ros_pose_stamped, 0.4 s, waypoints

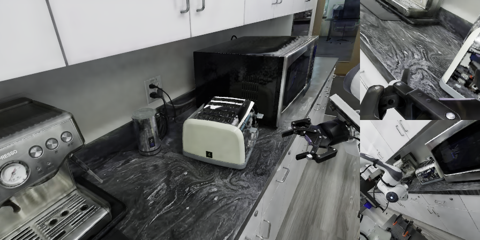R 454 34 132, 69 68 -25, 72 -62 31, 83. Camera 304 664 530, 62 -65 -44, -75 -66 -8
pose: {position: {x: 0.4538, y: 0.0343, z: 0.1317}, orientation: {x: -0.673, y: -0.415, z: -0.597, w: 0.136}}
gripper: {position: 0.0832}

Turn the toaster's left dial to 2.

pose: {position: {x: 0.4900, y: -0.0542, z: 0.0956}, orientation: {x: -0.760, y: -0.127, z: -0.632, w: 0.084}}
